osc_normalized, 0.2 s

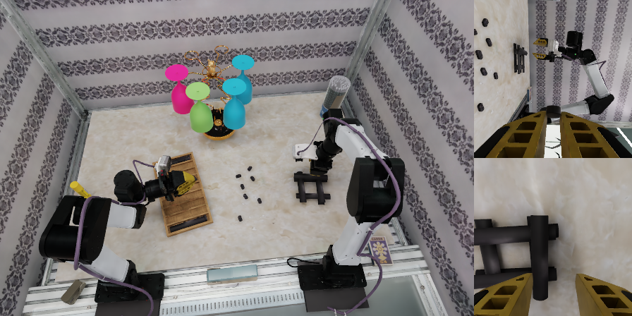R 356 -301 83, 10 18 -98, 99 -11 8, 37. L 273 110 174, 23 -97 -1, 3 0 100, 10. Camera -127 -14 933, 53 -2 -85, -5 -100 0

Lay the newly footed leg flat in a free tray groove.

[-0.004, 0.001, 0.002, 0.008, 0.001, -0.002, 0.19, -0.002, 0.002, 0.002, 0.000, 0.000, 0.000, 0.93]
